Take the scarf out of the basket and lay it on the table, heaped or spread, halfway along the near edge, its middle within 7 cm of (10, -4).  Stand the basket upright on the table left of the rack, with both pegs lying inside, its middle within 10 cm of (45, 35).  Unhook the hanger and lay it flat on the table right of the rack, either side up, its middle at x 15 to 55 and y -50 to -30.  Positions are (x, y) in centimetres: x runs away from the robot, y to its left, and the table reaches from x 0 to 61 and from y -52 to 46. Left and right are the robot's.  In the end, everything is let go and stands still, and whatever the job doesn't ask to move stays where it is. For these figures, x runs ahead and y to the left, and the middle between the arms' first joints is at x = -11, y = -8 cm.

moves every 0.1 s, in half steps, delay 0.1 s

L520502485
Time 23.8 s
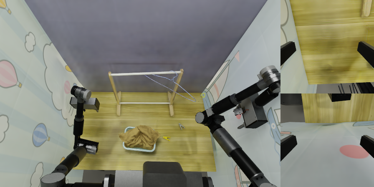C564 R619719318498600494502506600082e578721320 L416781353501600501600499494082e410774294

L539504475498500502500
L567508458497502504500
L588508445497502504500
L598510440494502503500
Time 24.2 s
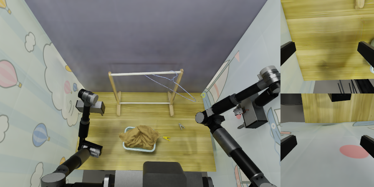C564 R619719318498600494502506600082e578721320 L430783343499600498600501493082e418777291

L597512438495502505500
L597512438495502505500
L599512438495502505500
L599510436495502505500
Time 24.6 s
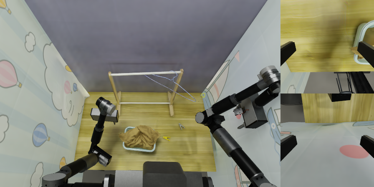C564 R619719318498600494502506600082e578721320 L448785331495600493600504493082e432780286

L599510436494504503500
L597514436496504502500e545506469
L597516434495502505500e539504469
L588524429495502505500
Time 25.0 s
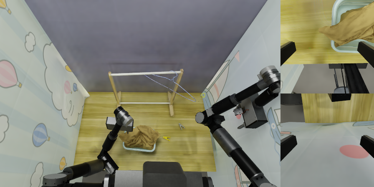C564 R619719318498600494502506600082e578721320 L472787315492599489599507491082e446782276

L586530423496502502500
L575544419502502500500
L567552418508502497500e484528437
L551556419508500497500e469530441
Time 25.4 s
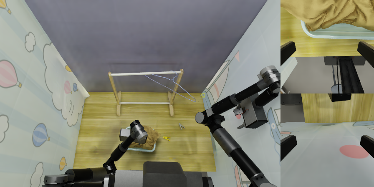C564 R619719318498600494502506600082e578721320 L489796297491599489599508490082e451785263

L539558423508502499500
L529546440506500499500
L518532462
L508516483
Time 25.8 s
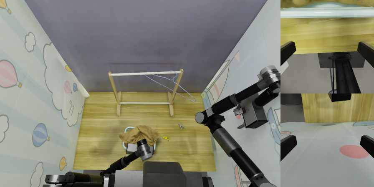C564 R619719318498600494502506600082e578721320 L496805285493600494599506489082e447789253

L502506496
hold
hold
L501528506505500495500
L499556508507500491500
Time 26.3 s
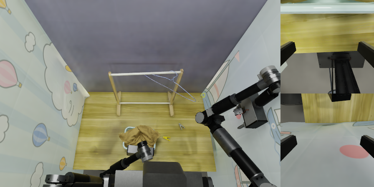C564 R619719318498600494502506600082e578721320 L497808285495600496599505490082e444790251

L495566511505500493500
L498566516507500493500
L499542526503496496500e485506474
L500520534500490500500e518498484
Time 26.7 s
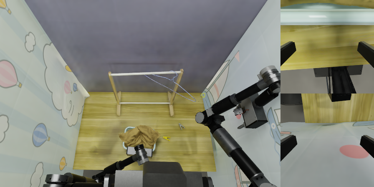C564 R619719318498600494502506600082e578721320 L496820288499600499600501490082e436793249

L509508539500488500500
L509502541500490500500
L509500543500490500500
L507500543502492500500
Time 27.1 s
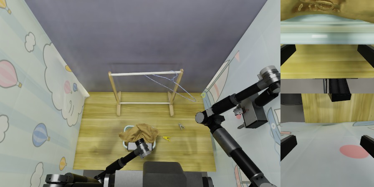C564 R619719318498600494502506600082e578721320 L498821296499600499600501498082e440792250

L507500545502490500500
L509500545500488500500
L512500549500486500500
L512500553500484500500
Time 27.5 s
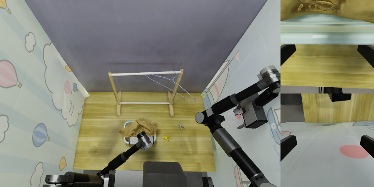C564 R619719318498600494502506600082e578721320 L500821306499600499600501506082e443790256

L512500549500484500500e500488548
L509500545502486500500e490488552
L502500530502494500500
L499500508
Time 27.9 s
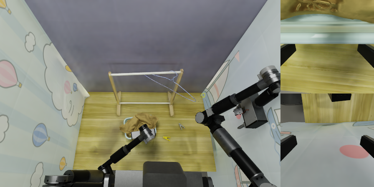C564 R619719318498600494502506600082e578721320 L503820314500600499599500515082e445787262

hold
hold
hold
R486514500500484500460 L502474498498500502500
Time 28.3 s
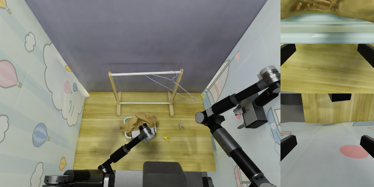C564 R619719318498600494502506600082e576722319 L503820314500600499599500515082e446787264

R472528501500470502460 L501446494496500502500
R454546501500452502482 L503416494492500503500
R440560501500436502493 L501396492488500503500e536464562
R434568500500430502500 L493410511490516497500e504466580
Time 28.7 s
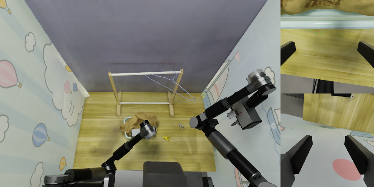C564 R610728318499600493467506594040e570730312 L503804311497600491599504515082e450783270

R434570500500428502500e483590444 L476432531491534493500
R434572500500430502500 L467460540493546489500
R437574499500430502500 L467480544492556483500e429480577
R435578498500430502500 L459490547492560483500e411476581
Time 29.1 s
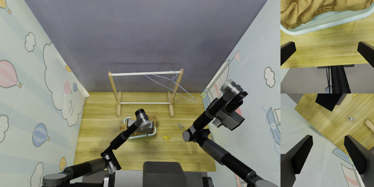C564 R597741319500600494427504568040e564745301 L498795317501599485599497485082e447777283

R435580498500430502500 L450494556494560485500
R437580499500428502500 L452496556494558485500
R435582498500428500500 L452496556492558485500
R433586496500430502500 L452496554492560485500e429456561
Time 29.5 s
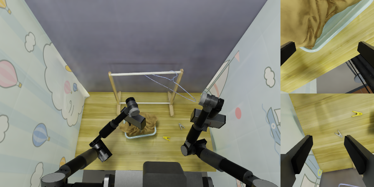C564 R581761319502600496401502512040e564762283 L488793329506597475574480436082e429770299

R435590498500430502500 L452494554492558485500e432452558
R435592496498428502500 L454494550492552487500
R435594496498428502500 L459496547494548487500
R435596498500430502500 L472498534497534490500
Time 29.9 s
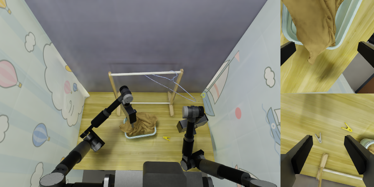C564 R566780319501600498410500457040e565773267 L479793339505594467537468413082e418762309

R437596495500430500500 L480498520498520496500
R437598495500430500500e515528436 L491500509498510498500
R437600497500430502500e509522439 L498500504
R443592495498438502500
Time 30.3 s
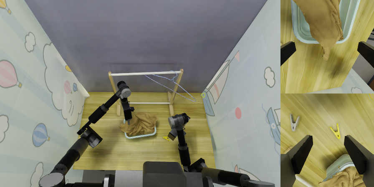C564 R554798320501600500440500420040e569780255 L476792342504594465529466411082e416759312

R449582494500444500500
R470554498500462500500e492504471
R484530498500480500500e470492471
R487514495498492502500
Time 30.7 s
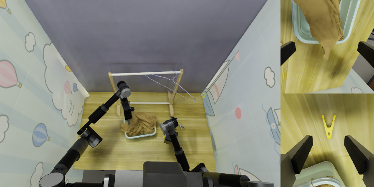C564 R544814320500600501473501404040e571782248 L476792342504594465529466411082e416759312

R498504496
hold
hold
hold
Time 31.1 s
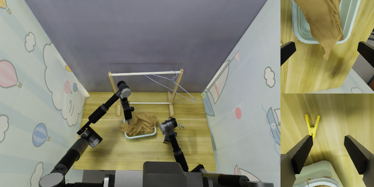C564 R544814319500600500474500403040e570782247 L476792342504594465529466411082e416759312

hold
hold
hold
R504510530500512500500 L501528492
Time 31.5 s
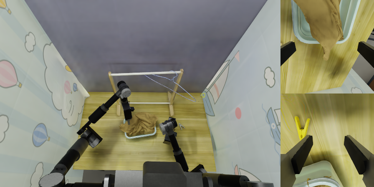C564 R544814319500600500475500403040e569781248 L476792342504594465529466411082e415760311

R505520560500524500500 L502556484
R506538570500526500500 L501570478
R509554571500526498500e477482531 L503572477
R506554537500516498500e483490508 L502560480
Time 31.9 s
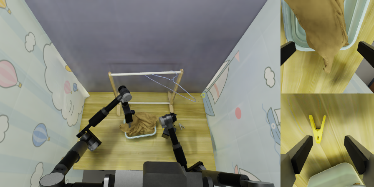C564 R545823334500600500457500410040e567780252 L478805339505594466529466411082e414764307

R498548504 L500546482
R500542498 L500540484
R500534498 L500538484
R502518498 L501522490
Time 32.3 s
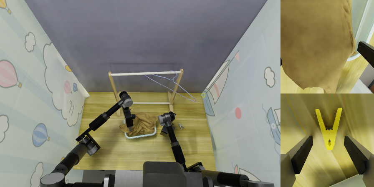C564 R544831335500600501455501411040e566779253 L478815335505594466529466411082e413768303

R502504500 L500506498
hold
hold
hold
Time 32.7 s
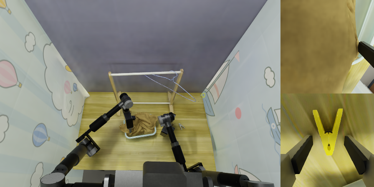C564 R545832335500600500455500411040e567779252 L478816335505594465529465411082e412769302

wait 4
R500500500500500500471 L502498496500502500460
R500500500500500500472 L501494494500502500460
R500500500500500500492 L501494494500500500460
R500500500500500500495 L503494494500500500460
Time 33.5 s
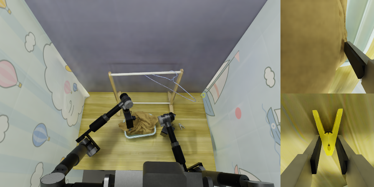C564 R545832335500600500455500411017e567779252 L478815334505594465528465410035e412769302

R500500500500500500495 L503494494500500500475
R500500500500500500495e489494495 L501494494500500500486
R500500498500500500505e487494495 L501494492500500500486
L503494492500500500487
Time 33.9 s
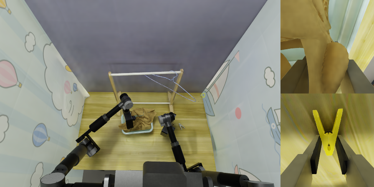C564 R545832335500600501455501411017e566779252 L478814333504594465528466410014e412769302

L503496494
L502498496
hold
hold
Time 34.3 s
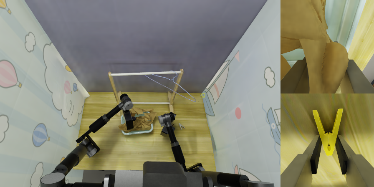C564 R545832335500600501455501411017e566779252 L478813332504594466528466410014e412769302

hold
hold
hold
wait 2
R500478500 L500476500
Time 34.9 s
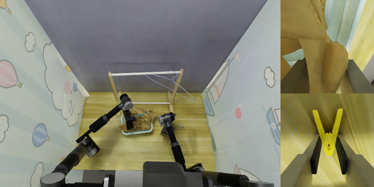C564 R545832335500600500455501411017e565779252 L478813332504594465528466410014e413769302

R500456500500504502500 L500452500
R498442502507526507500 L502442502
R498432504511546511500 L502438502
R500432502514552512500 L504434502504500500490
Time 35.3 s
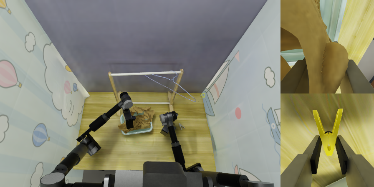C564 R545822335497600504442501418017e564778251 L478804331503594465528465411013e414767304

R500432502516554512500 L504430502504502502490
R502434500514548512500 L506430501
R502436502511544511500 L506430501504502500490
R502452502509534507500 L504442502
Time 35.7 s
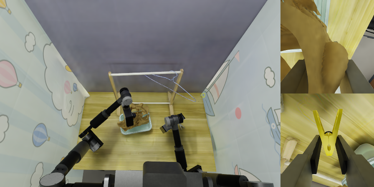C564 R546806335491598517413501451017e564778248 L479787331502594467528468409013e418763309

R502468502507520505500 L504454502502502502490
R502484500502510504500 L504476500
R500496500 L502494502
hold
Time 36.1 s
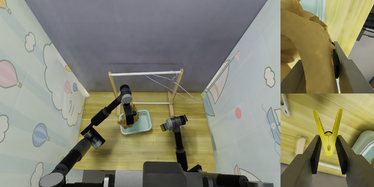C564 R546802335491597521409500459017e564778248 L480781331501595468527469409013e421760311

hold
hold
hold
hold
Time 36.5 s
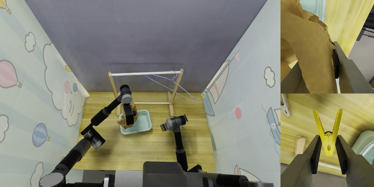C564 R546802335491597521409500459017e564778248 L480781331501595468527469409013e421760311

hold
hold
hold
hold
